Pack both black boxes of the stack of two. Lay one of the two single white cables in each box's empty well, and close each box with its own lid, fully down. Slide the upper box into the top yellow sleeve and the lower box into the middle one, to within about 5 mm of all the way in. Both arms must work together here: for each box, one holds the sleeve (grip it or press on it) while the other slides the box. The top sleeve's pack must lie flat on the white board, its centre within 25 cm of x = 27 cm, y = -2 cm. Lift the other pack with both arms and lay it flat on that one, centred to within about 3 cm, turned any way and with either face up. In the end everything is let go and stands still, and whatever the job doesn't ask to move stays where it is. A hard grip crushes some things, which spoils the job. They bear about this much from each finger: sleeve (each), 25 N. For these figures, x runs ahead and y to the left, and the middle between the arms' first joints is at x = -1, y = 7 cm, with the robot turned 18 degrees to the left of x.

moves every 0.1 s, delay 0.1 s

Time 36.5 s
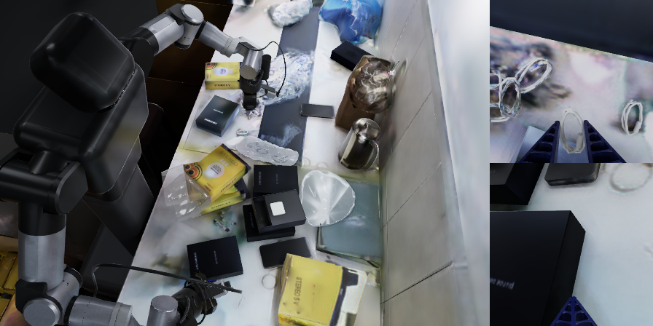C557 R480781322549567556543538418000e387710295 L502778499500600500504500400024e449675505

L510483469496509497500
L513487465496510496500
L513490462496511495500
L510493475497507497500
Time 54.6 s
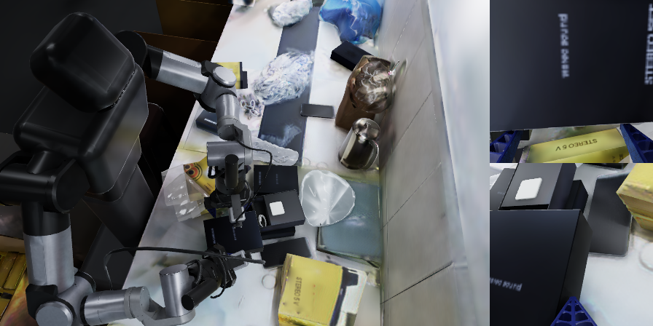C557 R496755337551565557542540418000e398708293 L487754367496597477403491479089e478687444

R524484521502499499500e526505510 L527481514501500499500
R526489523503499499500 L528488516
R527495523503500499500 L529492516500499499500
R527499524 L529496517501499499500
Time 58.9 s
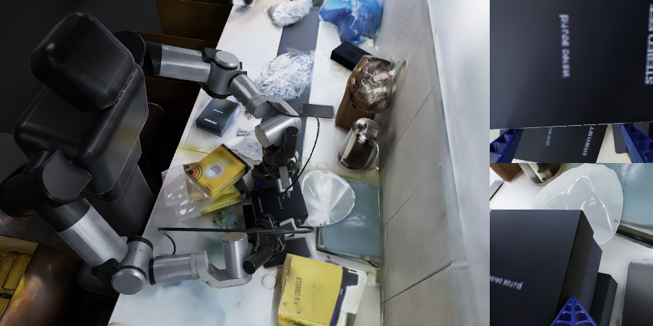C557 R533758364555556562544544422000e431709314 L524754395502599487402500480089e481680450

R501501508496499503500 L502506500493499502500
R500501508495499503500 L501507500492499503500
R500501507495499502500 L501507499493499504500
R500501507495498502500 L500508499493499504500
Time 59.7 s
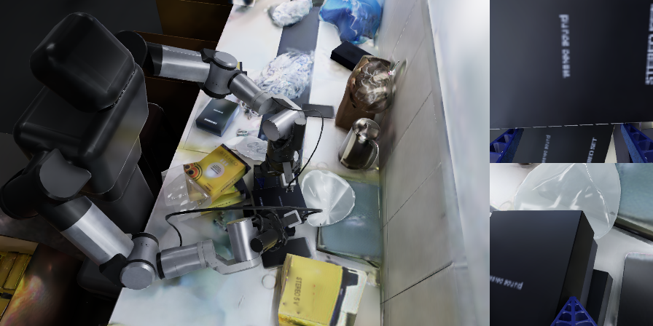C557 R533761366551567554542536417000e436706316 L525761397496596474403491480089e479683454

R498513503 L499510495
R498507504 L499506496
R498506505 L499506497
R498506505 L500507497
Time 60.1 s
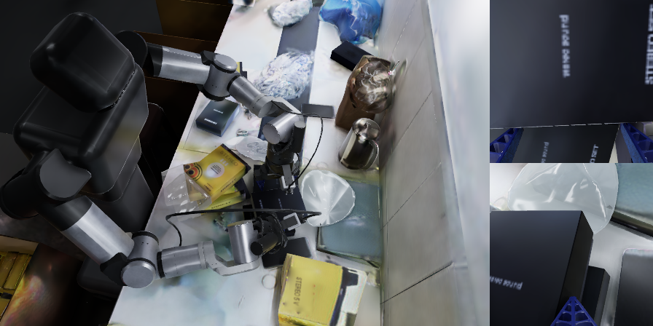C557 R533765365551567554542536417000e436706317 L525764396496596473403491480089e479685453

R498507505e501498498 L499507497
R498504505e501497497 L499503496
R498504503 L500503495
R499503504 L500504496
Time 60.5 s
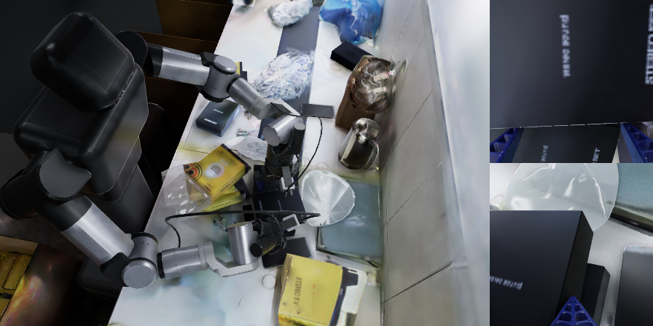C557 R533767365551567554542536417000e436706316 L525766396496596474403490480089e478686452

R499504504 L500504496
R499504505 L500505497
R499503505 L500504497
R499501505 L499502497
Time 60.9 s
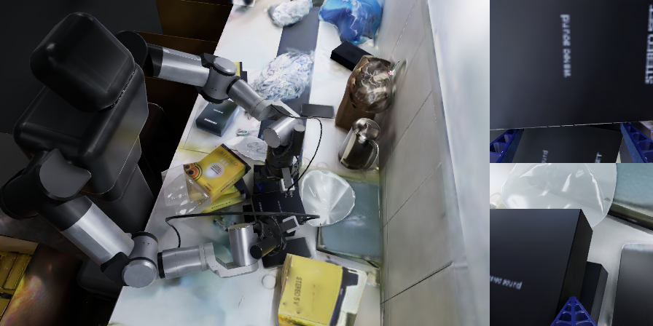C557 R533768365551567554542536417000e436706317 L525768396496596473403491480089e478686451

R499501505 L499500497
R498500505 L499500496
R498500505 L499500496
R498501505 L499500497
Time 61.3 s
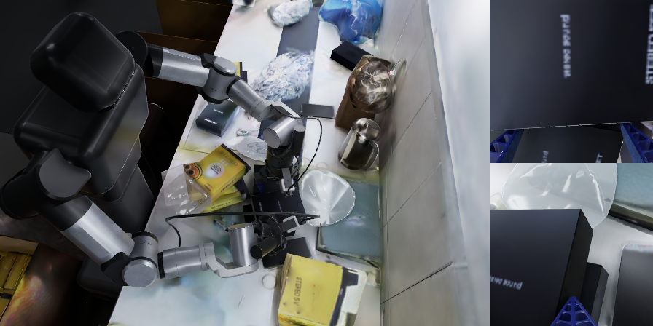C557 R533768365551567554542536417000e436706316 L525768396496596473403491480089e478687452

R498501505 L499500497
R498501505 L499500496
R498501504 L499500496
R498500505 L499500496
R498500505 L499500497
R498501505 L499500497
R498501505 L499500496
R498501504 L499500496
R492500503501496500500 L490500493499496500500
R486500501501492501500 L480499490499493500500
R482501500501491502500 L475499488498493500500
R483501499501491501500 L476498488498493499500
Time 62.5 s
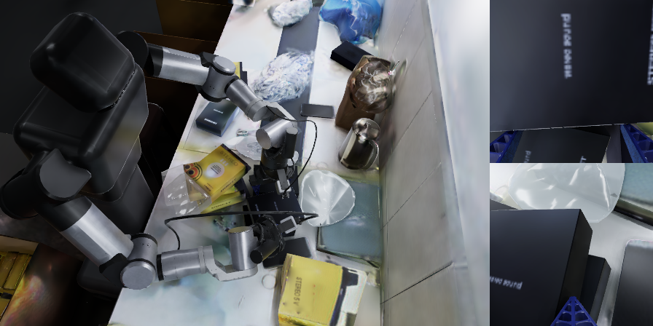C557 R529768364546567558549536420000e435706315 L519769395498597474405490471089e476689456

R483500499501491501500 L476498487498492499500
R483501499501491501500 L476498487498493500500
R489500501501494501500 L487498491498496500500
R490501502501496501500 L489497492499497500500
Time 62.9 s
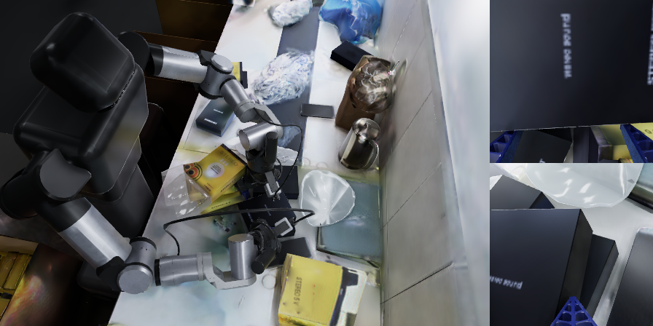C557 R524768363540567563557536426000e435705313 L511769392501596474408491461089e474691460

R488500502501494501500 L486497491499495500500
R487500501501494501500 L486498491499496500500
R492500502501496501500 L492498493
R493500503501497501500 L494498494498498499500
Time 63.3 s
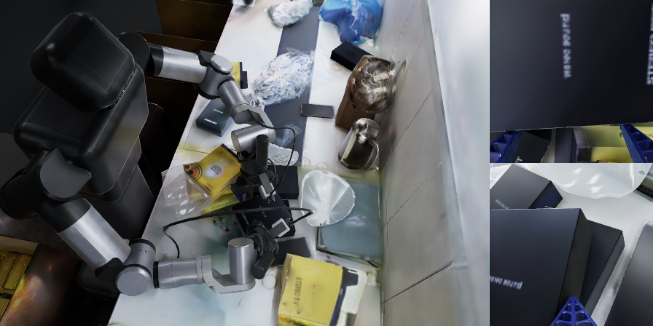C557 R522768362536567565561536429000e434705312 L506769390502597474411490456089e473692461

R493500503501497501500 L493498493498497499500
R493500503501496500500 L493498493
R493500503501497500500 L495498494499498500500
R494500503501498501500 L495498494
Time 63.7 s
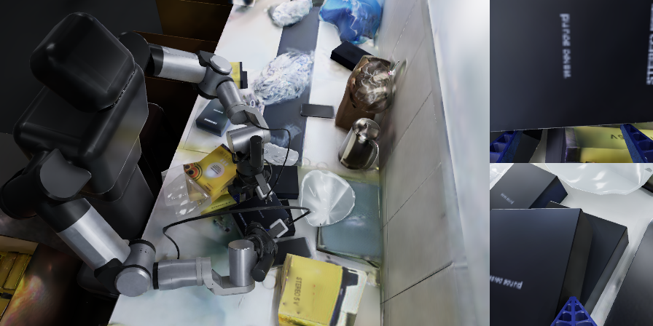C557 R520768361534566567564536432000e434705311 L503769389504597474412491453089e473693462

R494500503501497501500 L496498494499499500500
R494500503501497501500 L496498494499498499500
R494500503 L495498494
R495500503 L497498495
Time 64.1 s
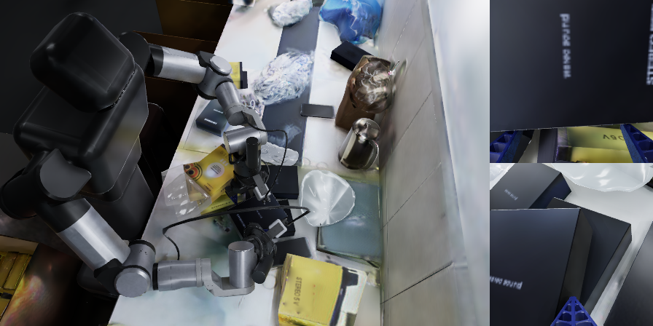C557 R519768361532566567565536433000e434705311 L501769388504597475414491451089e473693462

R496500504 L499498496
R497500504 L500498496
R497500504 L500498496
R497500504 L500498496
R497500504 L500498496
R497500504 L500498496
R497500504 L501498496
R497500504 L500498496
R497500504 L500498496
R497500504 L500498496
R497500504 L501498496
R497500504 L500498496
R500499498 L497496503
R504497491 L493495509
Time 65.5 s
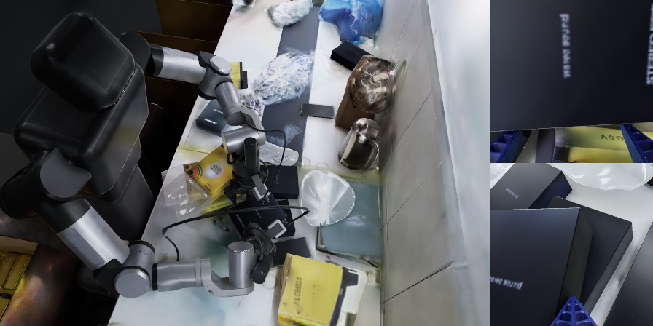C557 R518768361531566568565537434000e434704310 L500768388505596474413491451089e472693464

R504473492501500500514 L489477510499498501493
R503450495501501500507 L484462512500496503493
R497450498507505500513 L484453509500496502487
R490461499512509502508 L482454510501496502490
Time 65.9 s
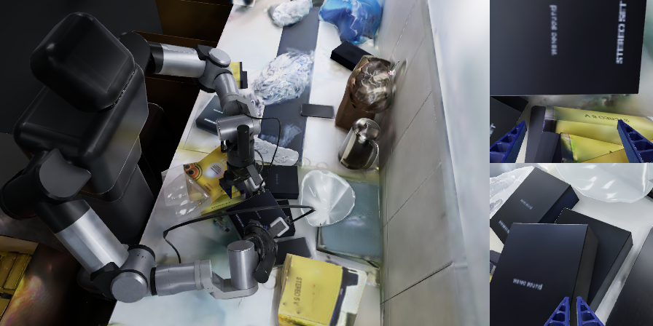C557 R518753360532563571563542435010e432703306 L494755391504596473416488447080e473689469

R487481496512510503514 L478465510501496503484
R490489497510509502508 L476475512501495503488
R491494497509508502500 L476482513501495503493
R492495497509508502506 L473488514501495503488
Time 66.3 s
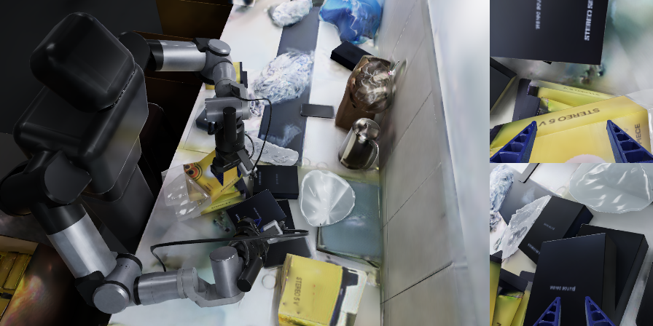C557 R513748360538554575553554435023e424706302 L486743394502596473420485442064e473685473

R492497497510509502506 L469494516501494504489
R492498497510508502500 L469497515501494504494
R491498497510508502508 L470498515501494504488e495493515
R491498497510509502508 L467498516501493505488e495491516
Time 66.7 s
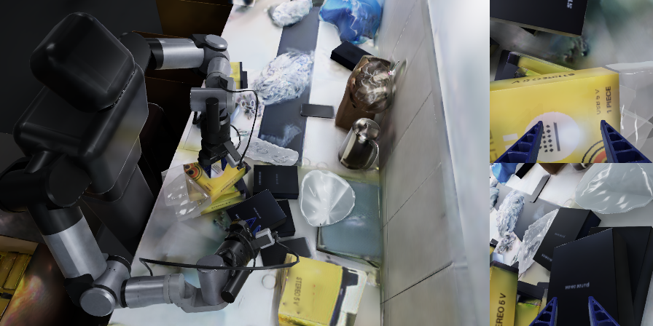C557 R509746360545543578543566439031e414711303 L473740399499596473428480434049e471684478

R491500497509508502500 L468500517502494504493
R490500497511509503505e475514512 L482501510502498502500
R488499497514512504505e470515515 L495502506
R486502497515512504508 L500502504
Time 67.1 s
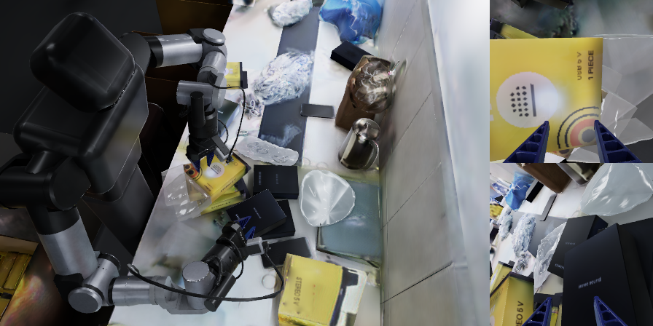C557 R505746360552534578534576445039e406716305 L465739402497596473431479430043e469683482

R486503496514512504506 L500502504e502491503
R486505496514512504509 L500502504e502490504
R486506496514513504506 L501501504
R486509496514513504510 L500501502
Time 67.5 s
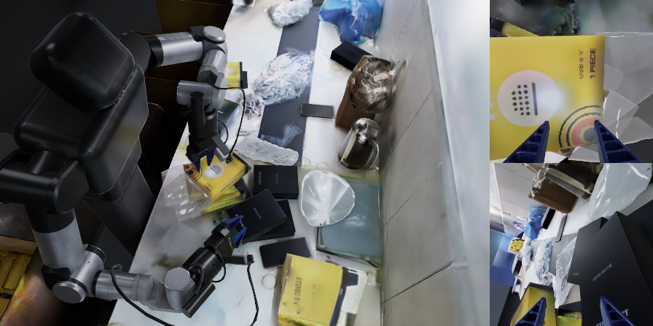C557 R499747359564521574520588458049e393720313 L465740403497597474431479430043e470681482

R486510496514512504507
R486515495514512504511
R485519495514512504508
R486523495513512504508e482501517
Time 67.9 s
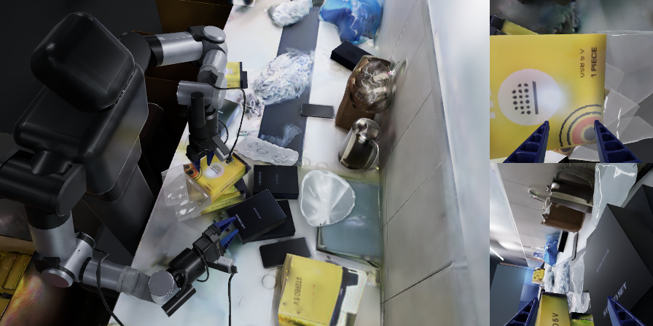C557 R492752359576508565509597478064e382723323 L465740403497597474431479430043e470680482

R488523496511510504500e488499509
R490523498509507504500 Le501493502
R495513498504504502500 Le501493502
R496510497503503502500
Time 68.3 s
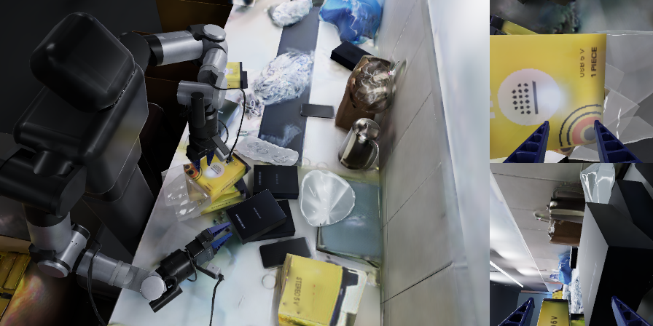C557 R489758359582503558504599489068e377723328 L465740403497597474432479430043e470679483

R496510496504504502500e497499497
R495512497504504502500e496498495
R494511499503503502500
R496509499502502501500
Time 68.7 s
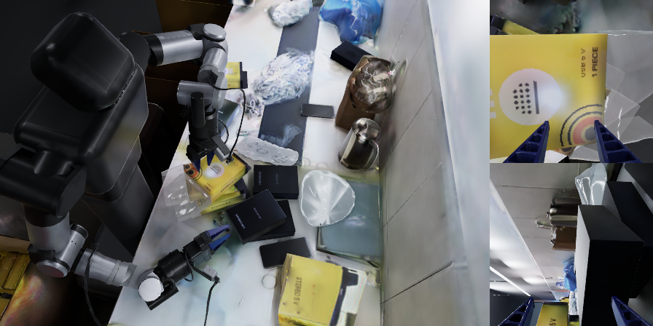C557 R487761358584501554501600495068e376723328 L465740403497597475431479430043e470679483

R497507498502502501500
R498506497502503501500e499499494
R498505498502502501500e498498492
R496509500501501502500
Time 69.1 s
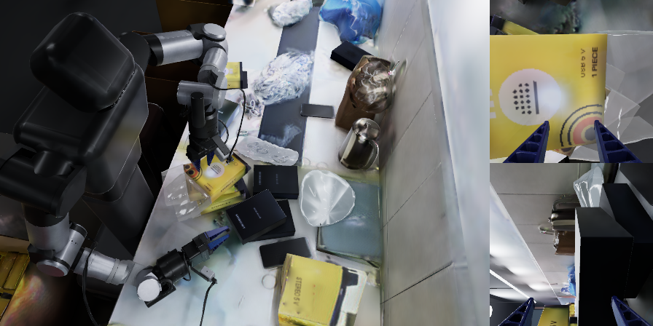C557 R486763358586500551501600499068e376723328 L465740403497597474431479430043e470679483

R498506498
R499503498
R500502497
R500501497
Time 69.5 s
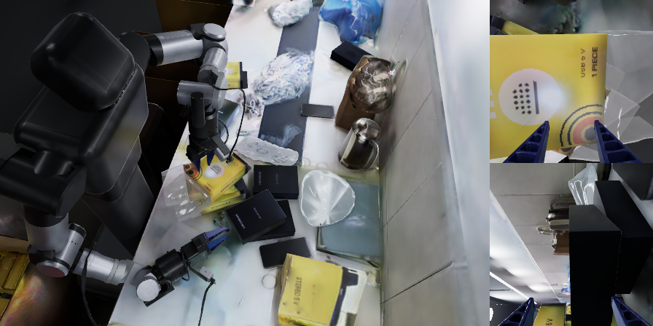C557 R486765358586500551499600500068e377723328 L465740403497597474432479430043e470679483

R500501498
R500501498
R500501498
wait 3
R509509505501501499500 L499506500
R515515510 L498510501
R517514512 L498511502
R511508506 L498507501
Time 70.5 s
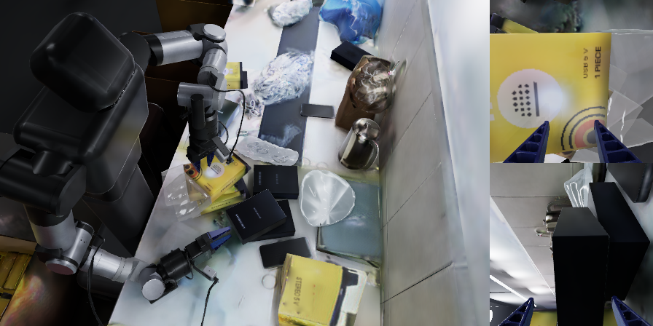C557 R490770361587500550500600500068e382724330 L464743403497597475432479430043e470680483

R510502505 L499507500
R511500506 L499509500
R512499506 L499508500
R510499505e508500496 L499505500
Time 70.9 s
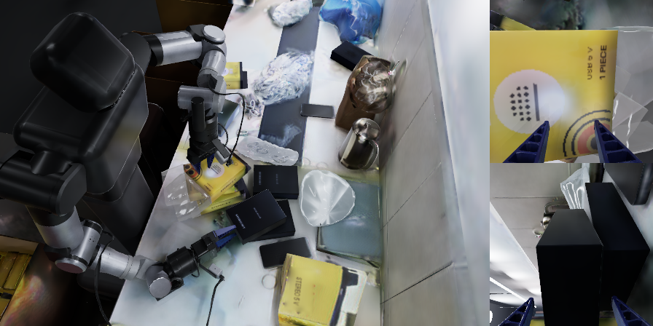C557 R493771362587500549500600501068e386725331 L464745404497597475432479430043e469681484

R508499505e507500495 L500503499
R504500505 L499503499
R504499503
R505499502
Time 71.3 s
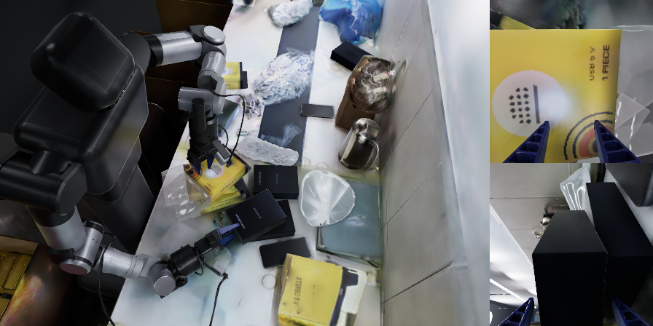C557 R496771364587500549500600501068e389725330 L464746404497597475432479430043e469682484

R506499504
R505499504
R505499504
R504499503
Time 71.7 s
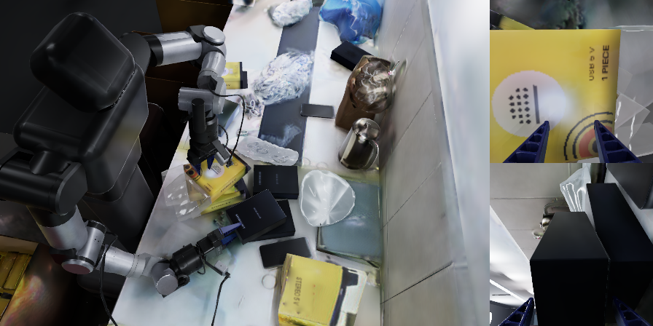C557 R497771364587500549500600501068e390725331 L464746403497597474432479430043e469682484

R503499502
R501499502
R501499502
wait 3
R500500500500501499460
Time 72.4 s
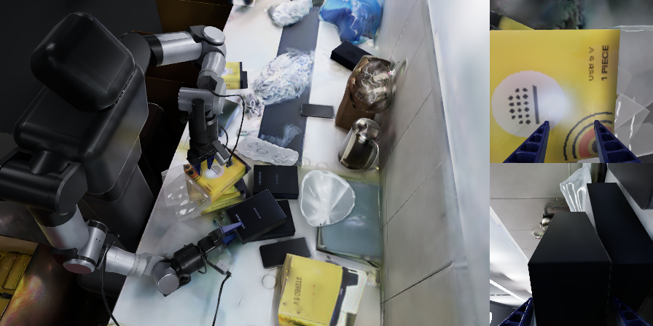C557 R498771365587499549500600501068e390725331 L464746403497597474432479430043e469682484

R500500500500501499460
R500499499501500500460
R500500499500500500460
R500500499500500500460
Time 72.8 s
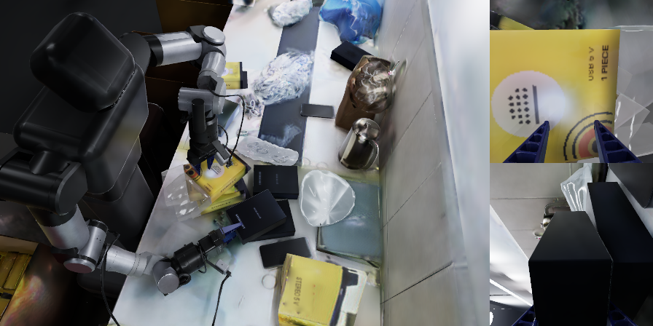C557 R498771365587499549501600501050e391725331 L464746403497597474432479430043e469682484

R500500500500500500460
hold
hold
hold
hold
L500499500
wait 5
L500498500
L500498500
hold
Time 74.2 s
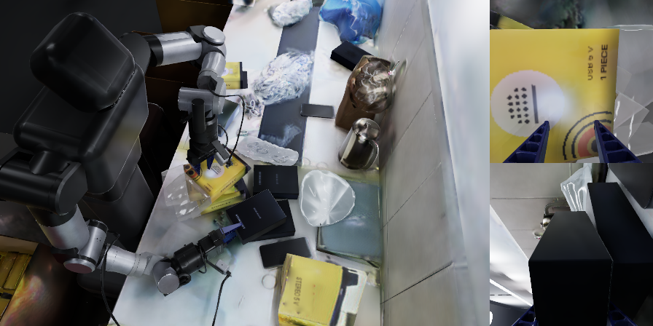C557 R498771365587499549501600501050e390725331 L464746403497597474432479430043e469682484

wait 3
R500494500
R500488500
R490481496
R480478492500498499490
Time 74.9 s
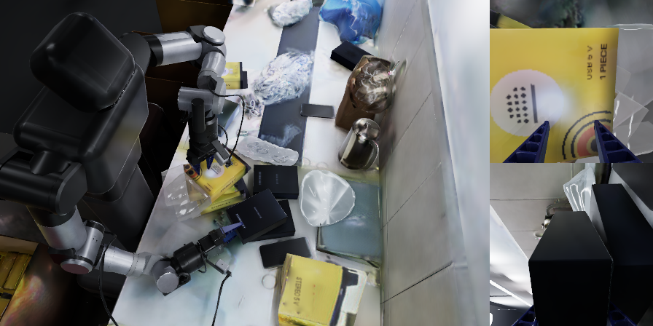C557 R497766364587499549500600501050e386725329 L464746403496597474432479430043e469682484

R474478489499497500490
R474478489499496500490e469489476
R473477489499496500490e471487476
R473478490500497500490
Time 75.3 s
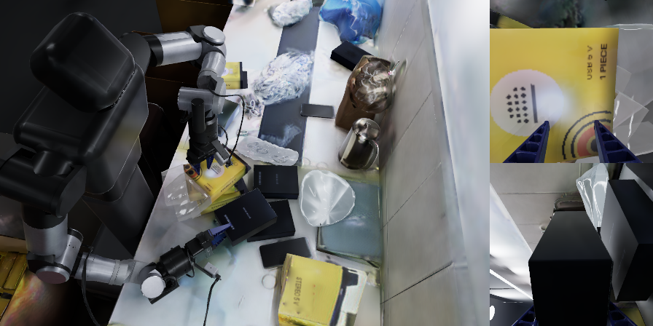C557 R488759359585500552500600500050e375721323 L464746403497597475432479430043e469682484

R473477490500497499490
R474477488500497500490
R474477487499497500490
R474477488499497500490
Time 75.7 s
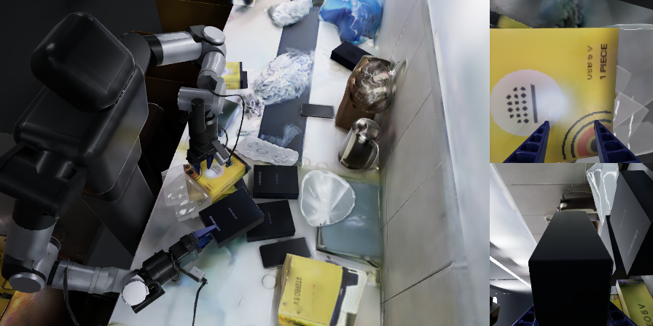C557 R476749354582501557499600500050e363714315 L464746403497597475432479430043e469682484

R473477488500497500490
R473477488500497500490
R473478488499497500490
R474477487499497500490
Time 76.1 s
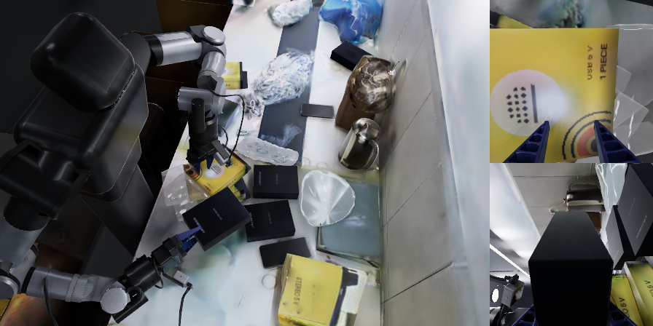C557 R465740349580502560499600499050e354706310 L464746403497597475432479430043e469682484

R472479488500497500490
R471482489500497500490
R467490494499497500490
R465496497499496500490e482486508
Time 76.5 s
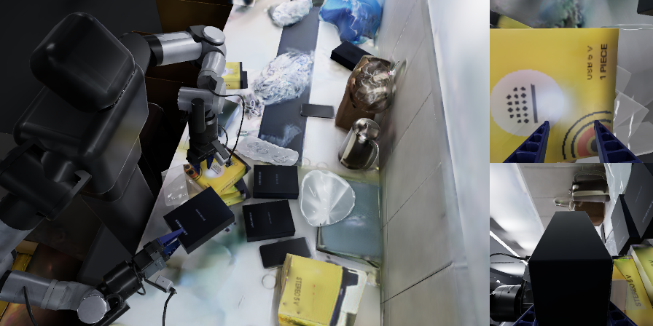C557 R453734344577502563499600498050e347698308 L464746403497597475432479430043e469682484

R466507502500496501490e487493512
R470515505
R474522510500498500490
R476524513
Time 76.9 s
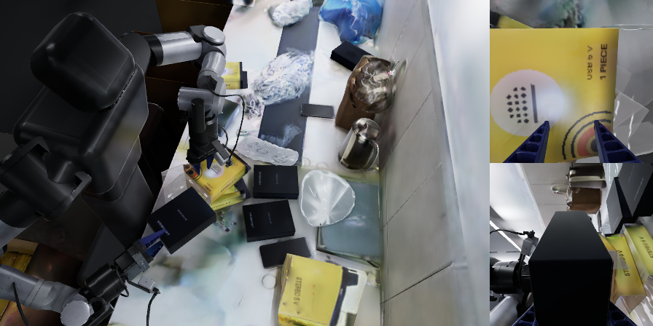C557 R442738346575503567498600498050e342696312 L464746403497597475432479430043e469682484

R478525513500498501490
R479524512
R486515508
R491511511500499500490
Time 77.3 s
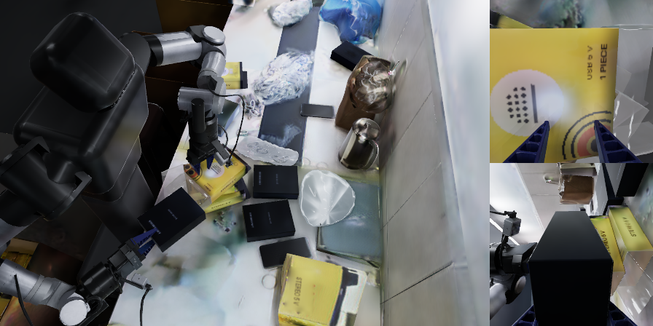C557 R433748351573504568497600497050e342698316 L464746403497597475432479430043e469682484

R492510514499499500490
R492509515
R495505509
R498502509500501501490e496501513
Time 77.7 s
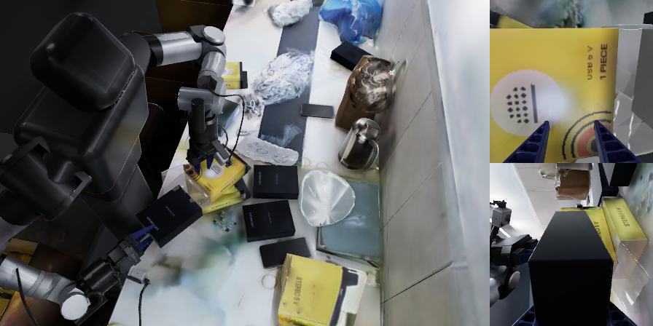C557 R430751355572504569497600497050e341698319 L464746403497597475432479430043e469682484

R500501510e495500515
R500499509500502500490
R500500507
R500500507499501501490
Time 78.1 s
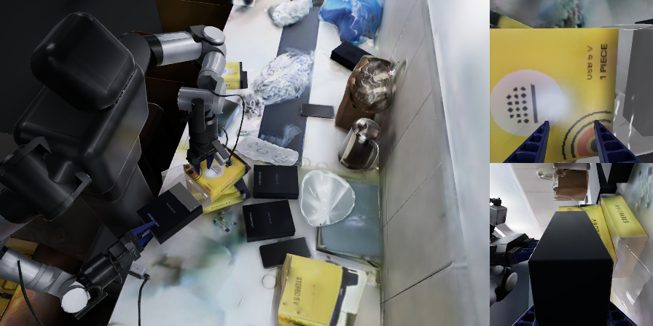C557 R430752359574506567496600496050e340699323 L464746403497597475432479430043e469682484

R500500507
R499499507
R500499507
R500499504
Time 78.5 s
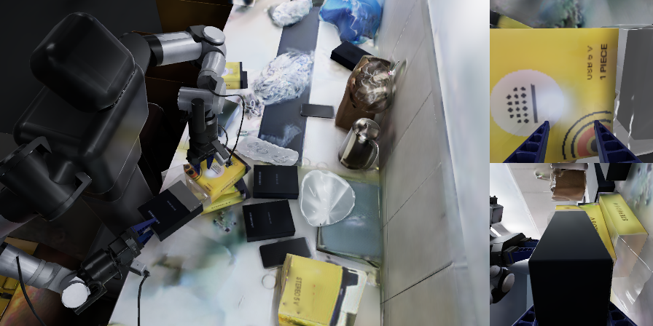C557 R430752361574507567495600495050e339698324 L464746403497597475432479430043e469682484

R500499502
hold
hold
hold
L500501500
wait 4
R503500505499500501490
R507501509
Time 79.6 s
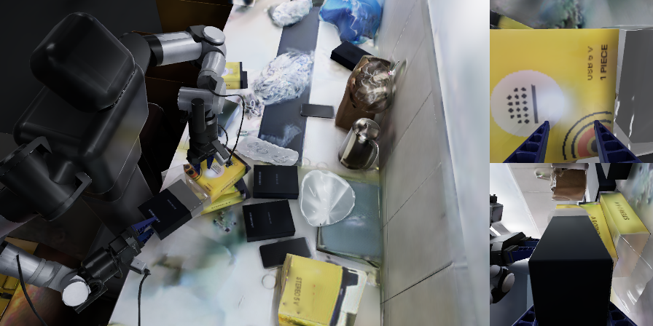C557 R431752362574508567495600494050e339698325 L464746403497597474432479430043e469682484

R508500511
R509500510499501501490
R509500508
R507500507
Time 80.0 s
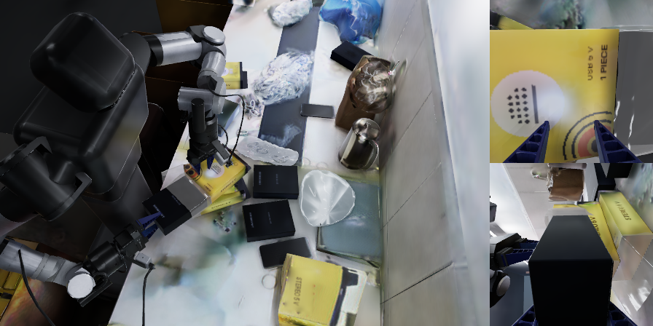C557 R434752366574509566494600494050e339698326 L464746403497597474432479430043e469682484

R503499505
R500498503
R497497502
R496497503
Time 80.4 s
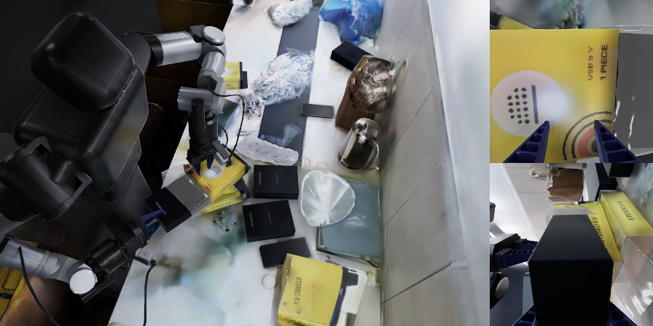C557 R434751368574509566494600493050e339699327 L464746403497597474432479430043e469682484

R501499503501498499490
R506502503502497498490
R509503502502496497490
R509503502502496498490
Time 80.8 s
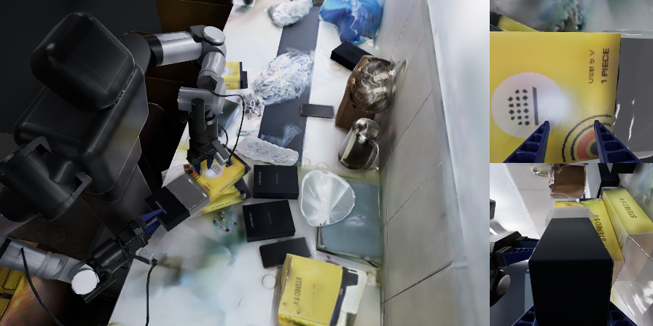C557 R436752369572507569496600495050e341701326 L464746403497597474432479430043e469682484

R509503503502497498490
R509503504503497498490
R510503505503498498490
R510503505502499498490
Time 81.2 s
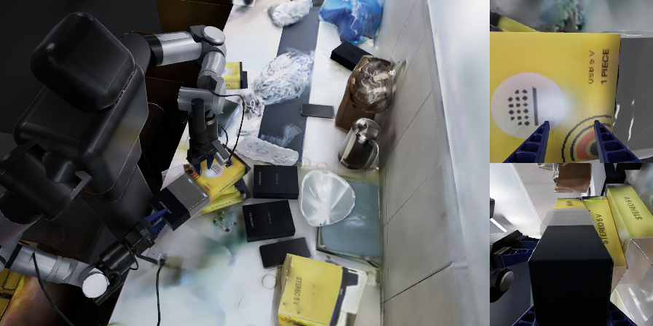C557 R439753370570503572498600498050e346705325 L464746403497597474432479430043e469682484

R511503508
R513502510501500498490
R516501514
R517501515
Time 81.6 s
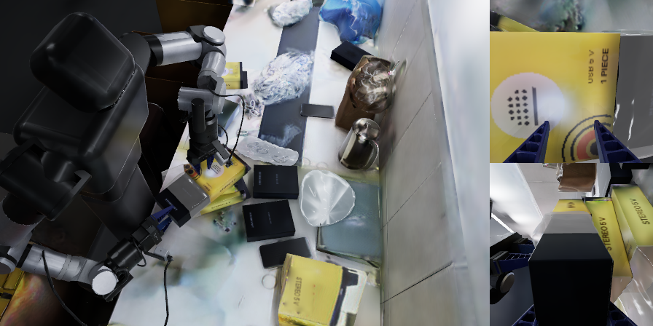C557 R444754375570500572501600499050e349709326 L464746403497597474432479430043e469682484

R518500516
R518499516
R518499516
R517499516
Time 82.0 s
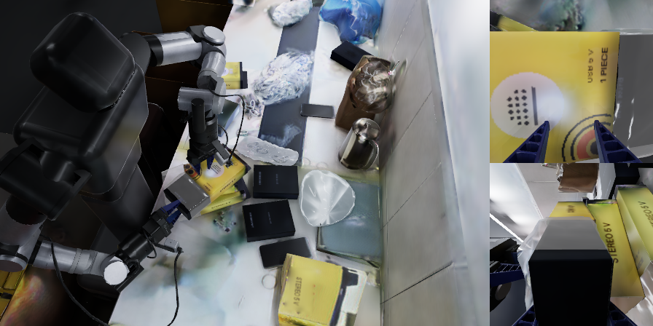C557 R450754381570500572500600499050e352712328 L464746403497597474432479430043e469682484

R511499510
R509499509
R511500510e508504495
R512499510e509505493
